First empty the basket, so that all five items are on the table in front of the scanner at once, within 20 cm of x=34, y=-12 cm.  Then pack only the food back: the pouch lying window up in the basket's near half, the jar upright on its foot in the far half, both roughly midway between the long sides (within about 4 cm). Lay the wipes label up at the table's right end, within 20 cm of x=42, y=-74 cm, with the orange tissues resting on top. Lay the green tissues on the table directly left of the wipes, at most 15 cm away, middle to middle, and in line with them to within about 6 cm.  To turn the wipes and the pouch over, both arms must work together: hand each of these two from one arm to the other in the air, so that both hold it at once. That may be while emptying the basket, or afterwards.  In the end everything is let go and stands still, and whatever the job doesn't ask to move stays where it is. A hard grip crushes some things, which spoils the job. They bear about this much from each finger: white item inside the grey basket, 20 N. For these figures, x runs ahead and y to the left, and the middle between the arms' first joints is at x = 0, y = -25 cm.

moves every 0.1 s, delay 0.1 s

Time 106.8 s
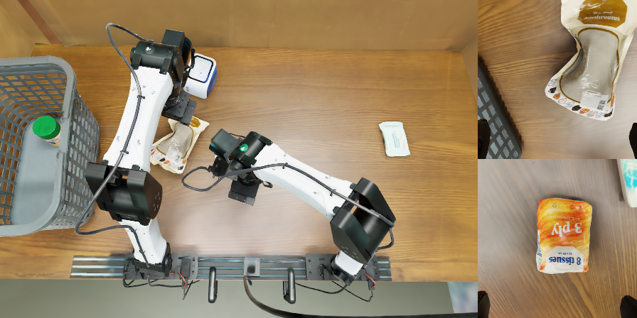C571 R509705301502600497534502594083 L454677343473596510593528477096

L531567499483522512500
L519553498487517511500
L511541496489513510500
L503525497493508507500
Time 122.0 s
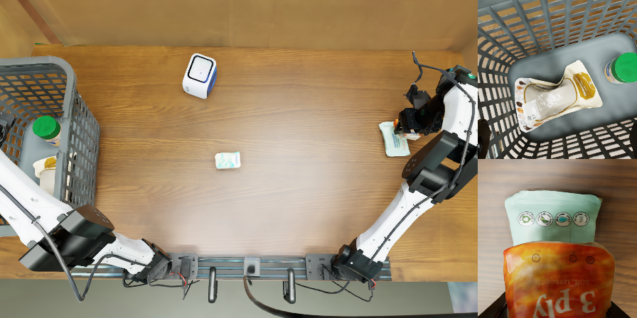C571 R631713347498600500600502501052 L371644303450586508515500599096

R499523498 L500502500
R498516498498498501514
R498511498498499501508
R498507499498499501515
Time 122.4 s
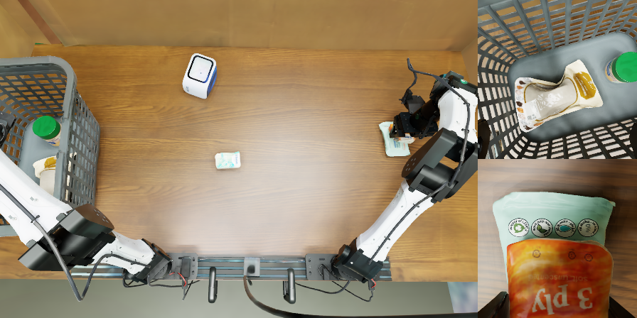C571 R631718346498600499600502501059 L371644303450587508515500599096

R499506499499499501510
R499497500499499501507
R499488500
R497471501500496500500
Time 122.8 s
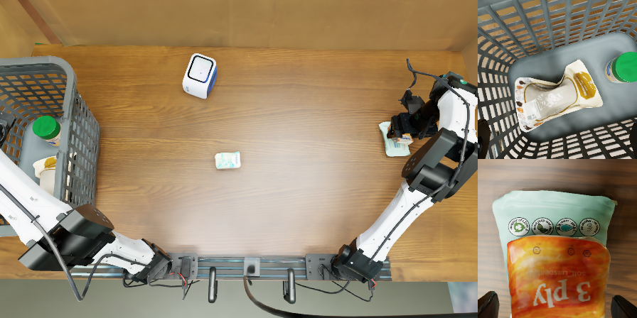C571 R631718346497600498600503501071 L371644303450587508515500599096

R495456504501494498500
R476454504502485497500
R458455503502476496500
R433460499501469497500
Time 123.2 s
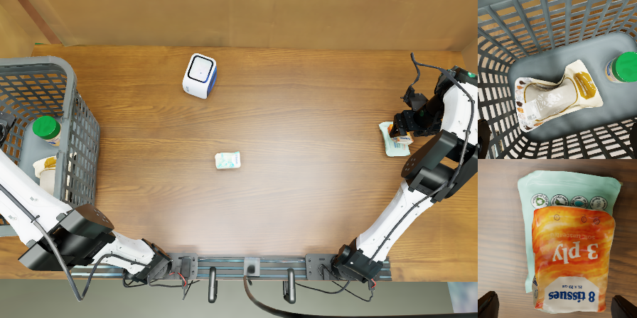C571 R628711344496600494600504507071 L371644303450587508516500599096

R419464495500466498500
R415474492500467499500
R417482490499469500500
R418487488499470500500
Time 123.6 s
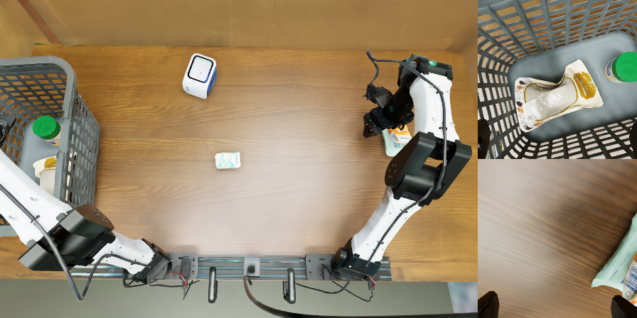C571 R601703343498599490591506540071 L371644303451587508516500599096

R418489488500471500500
R418490487501472501500
R418490488502473502500
R418492487502473502500
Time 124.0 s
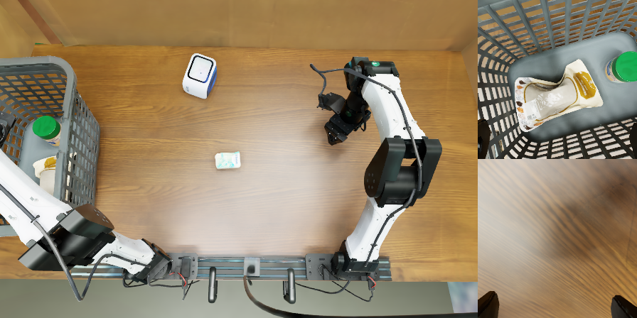C571 R573704339502599485574509567071 L371645303451587508516500599096

R418493487502473503500
R417494486503474503500
R416496486503474504500
R414498487503474505505
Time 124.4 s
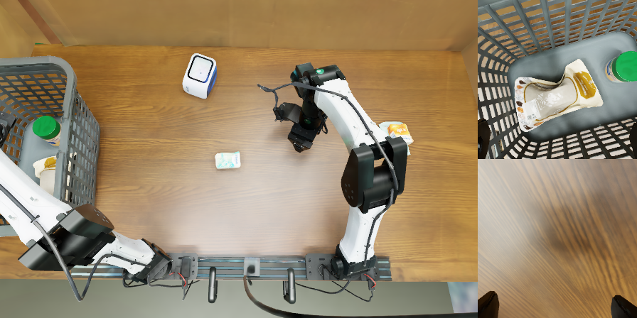C571 R547704334506599485550510586071 L371645303451587508516500599096

R413500488503474505505
R413504487503475505500
R413505485504475506500
R420504485504477506500
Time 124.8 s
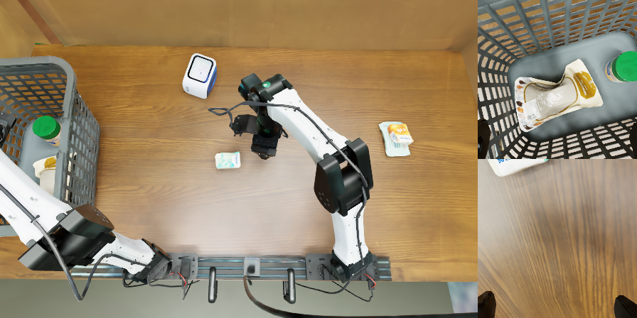C571 R516706330507599491519507598075 L371645303451587508516500599097

R427502486504478505500
R444501490503483505500
R458500493503487504500
R476498496502492503500
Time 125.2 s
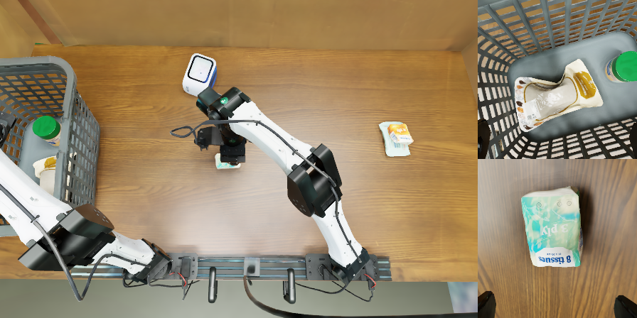C571 R497708327504600497500503600075 L371645303451587508516500599097

R487496499501496502500
R492496499501497501500
R492496499
R493497499
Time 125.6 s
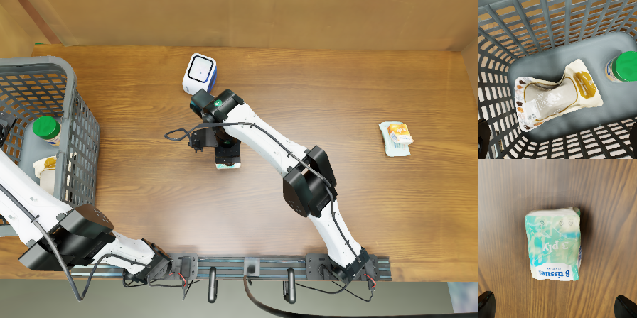C571 R495708327503600497498503600075 L371645303451587508516500599097

R493497499
R495498498
R497499498
hold
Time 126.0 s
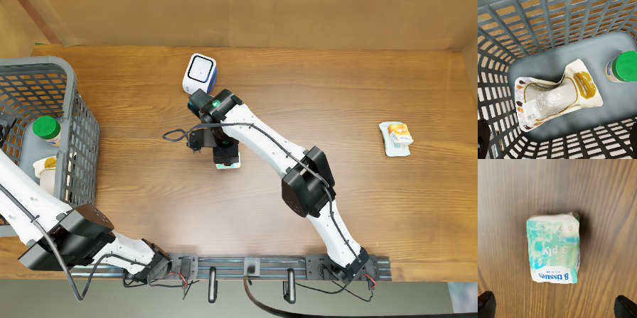C571 R494708327503600498496502600075 L371645303451587508516500599097

hold
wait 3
R501508500500499501500
R502517499500497501500
R505532497499496500500
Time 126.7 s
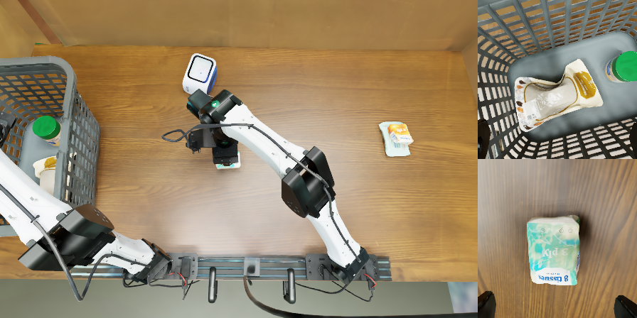C571 R493709327502600499495502600075 L371645303451587507516500599097

R507539495498495499500
R507535495498497499500
R507530495
R506527496
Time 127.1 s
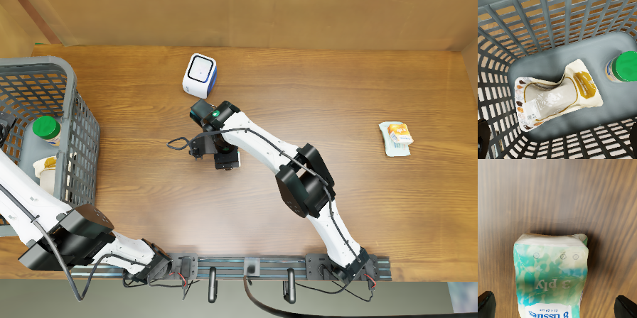C571 R493720327502600499491501600075 L371645303451587507516500599097

R506527495
R507521495497500499495
R507513495498500499495
R506508496498500499490
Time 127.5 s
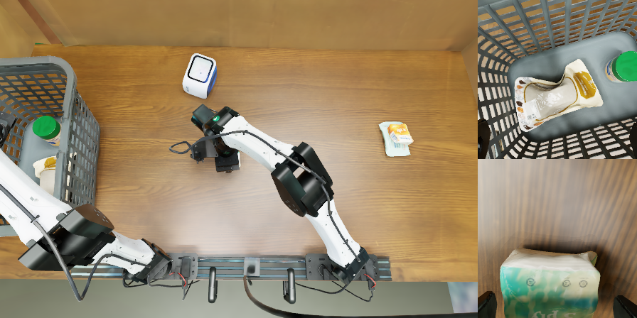C571 R494726327502600499490501599073 L371645303451587507516500599097

R505506497498500499490
R505505497498501499490
R505505497498501499490
R505505497498501499490
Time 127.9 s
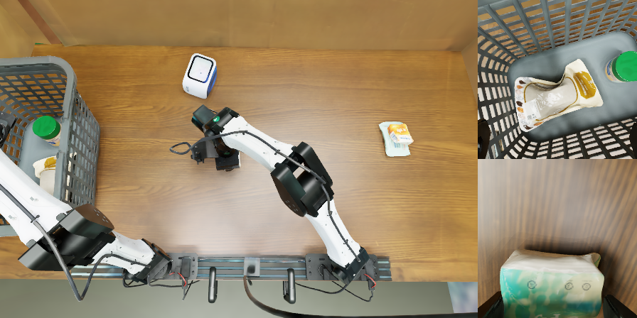C571 R494726327502600498489502599057 L371645303451587507516500599097

R503504498499501500490
R502503497499500500490
R502503497499500500490
R502496497499500500490
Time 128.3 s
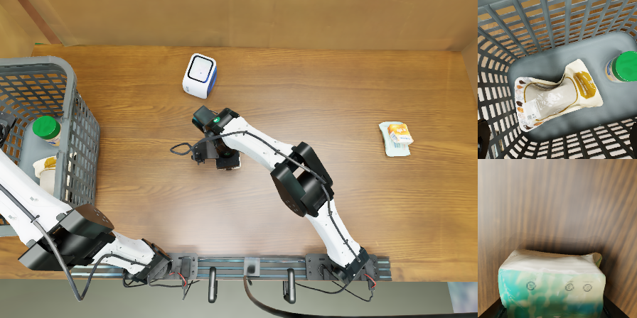C571 R494727327502600499489502599051 L371645303451587507516500599097

R502490497498500500495
R501478497499500500495
R500467499499500501495
R495462504502500503505
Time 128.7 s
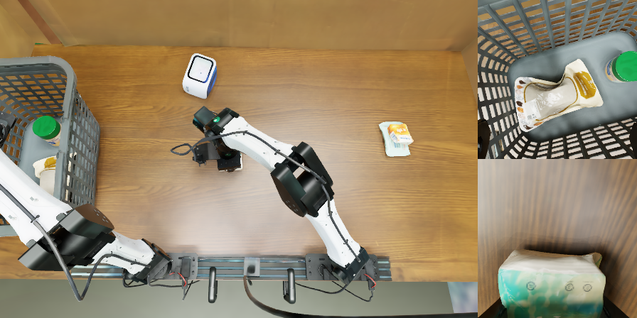C571 R496726324506600495490506599051 L371645303451587507516500599097

R488458509505500506500
R489465509505500506500
R490470509505500506500
R491473508505500506500
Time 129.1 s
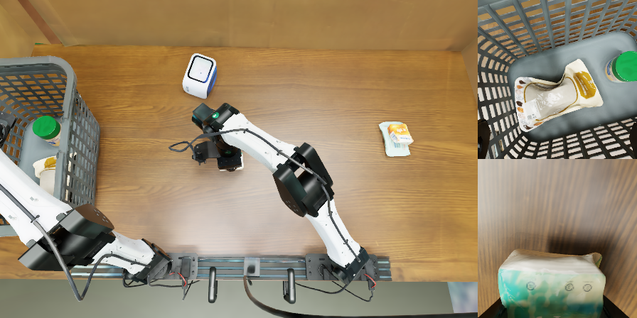C571 R496721324507600493490507599051 L371645303451587507516500599097

R491474507505500505500
R491475507504500505500
R491475508505500506500
R492479507504500505500
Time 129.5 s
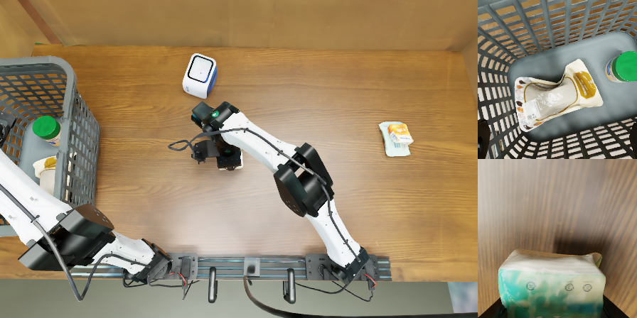C571 R496720325506600494490506599051 L371645303451587507516500599097

R495484504503500504500
R497491502
R499497500
hold
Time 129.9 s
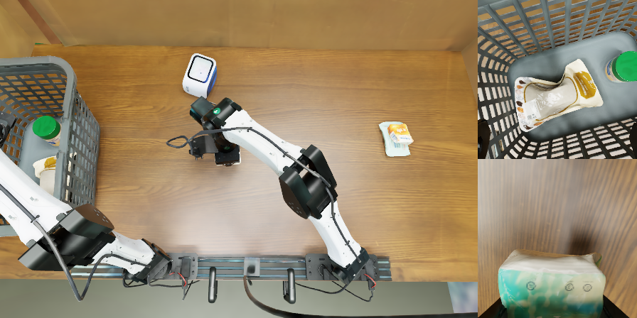C571 R494715326502600498490502599051 L371645303451587507516500599097

R501502499
R501502500
R501502499
R501502499
R501502499
R501502499
R501502499
R501502499
R509501501499503499500
R517501503498507499500
R536499508497514498500
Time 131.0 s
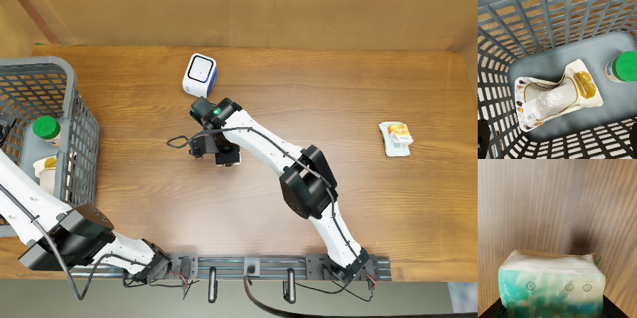C571 R495715326502600497490503599051 L371645303451587507516500599097

R550495514498520498500
R565492519498528498500
R572491521499532498500
R576493521499534498500
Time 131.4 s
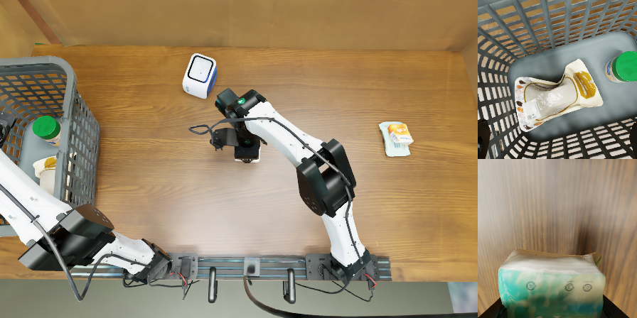C571 R516713330504600492514507599051 L371645303451587507516500599097

R577495520499535498500
R577496518500535498500
R578496517500535498500
R578496517501535498500
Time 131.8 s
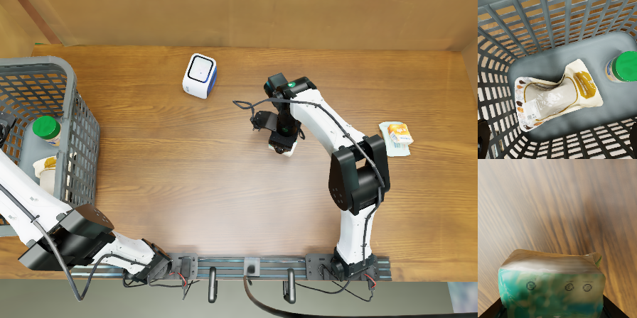C571 R539711335502599490545508589051 L371645303451587507516500599097

R578497517501536497500
R578499515501536497500
R579500515502536497500
R580501515503537497500
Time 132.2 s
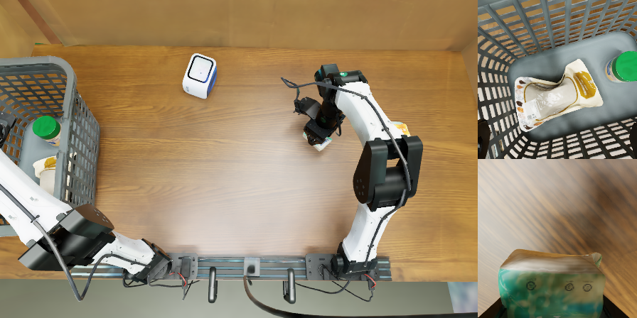C571 R565710340500600491575507566051 L371645303451587507516500599097

R580502517503538497500
R577508519503539497500
R575516520503540497500
R558534514499535499500
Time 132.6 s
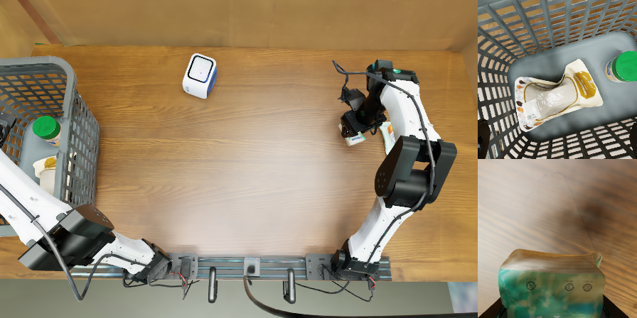C571 R591708345498600497595503531051 L371645303451587507516500599097

R542544509498530500500
R523543506498520500500
R509539502497512500500
R501536496495507500500
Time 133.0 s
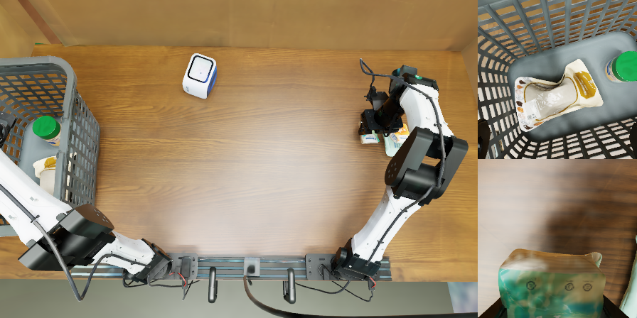C571 R605718349499600501600501504051 L371645303451587507516500599097

R500537493494505501500
R500531492494504501514
R500524492495503501508
R499519493495503500515
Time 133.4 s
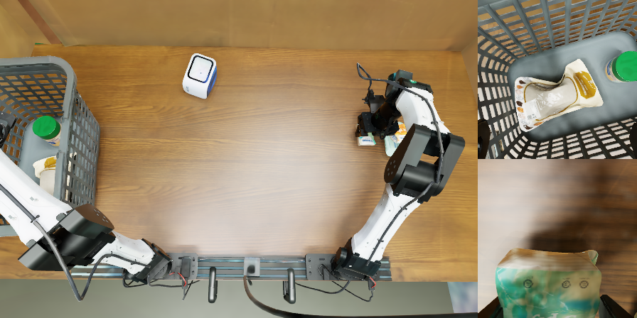C571 R605723349498600500600502502061 L371645303451587507516500599097

R499517494495503500509
R500510494496503500506
R500503494496503500500
R500487495497503500500
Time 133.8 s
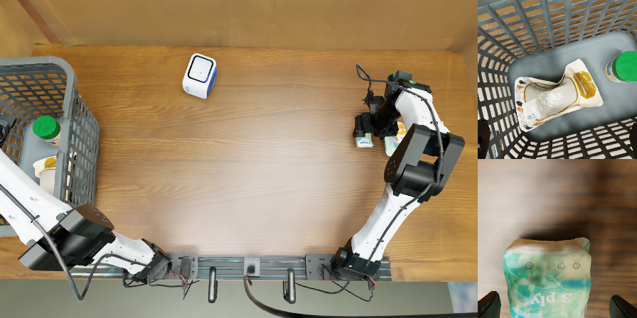C571 R605723349498600500600502501069 L371645303451587507516500599097

R501471497
R500456497508502497500
R499445494518501495500
R495446480522501494500
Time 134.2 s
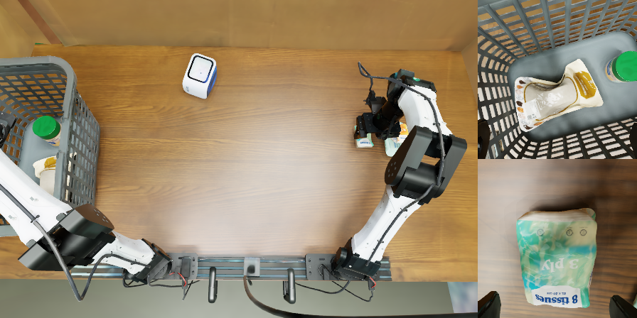C571 R604717345498600498600502501069 L371645303451587507516500599097

R493453471522501493500
R493472472516501495500
R494484476510502497500
R497495487505502498500
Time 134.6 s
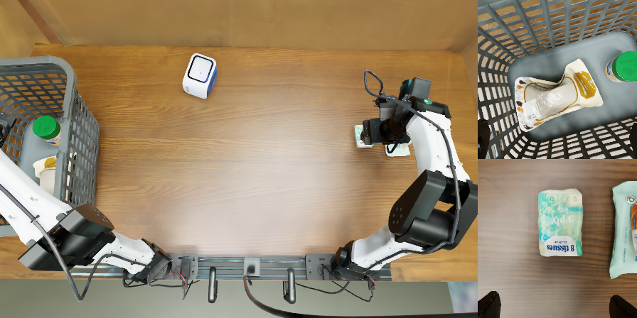C571 R601701337506597524600494500069 L371645303451587507516500599097

R499499493
R501500498
R502499499
R502499499
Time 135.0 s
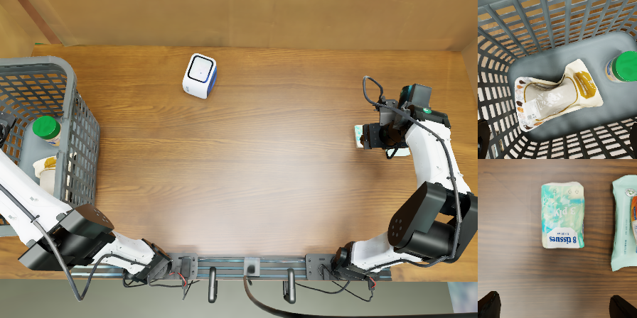C571 R601701336506597525600493500069 L371645303451587507516500599097

R502498499
R501498499
R501498500
hold
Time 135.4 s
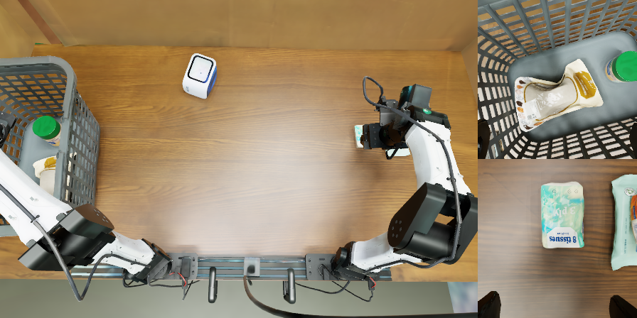C571 R601701336507596526600493499069 L371645303451587507516500599097

hold
hold
hold
hold
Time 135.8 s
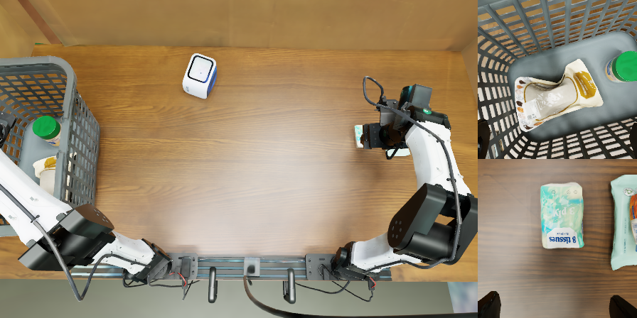C571 R601701336507596526600494498069 L371645303451587507516500599097

hold
hold
hold
hold
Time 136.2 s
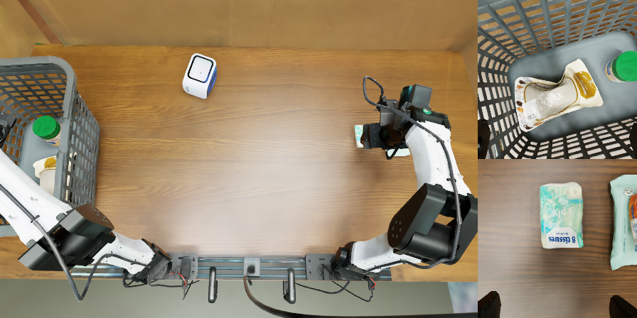C571 R601701336507596526600493498069 L371645303451587507516500599097

hold
hold
hold
hold
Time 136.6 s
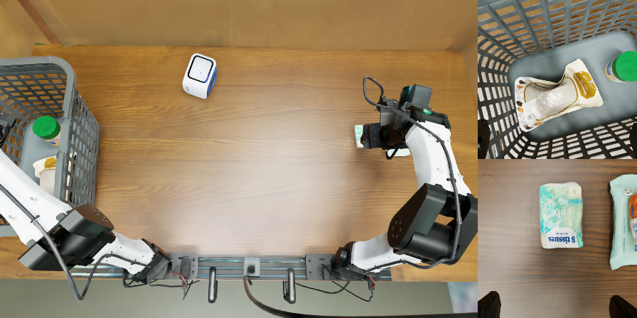C571 R601701336507596526600493498069 L371645303451587507516500599097

done
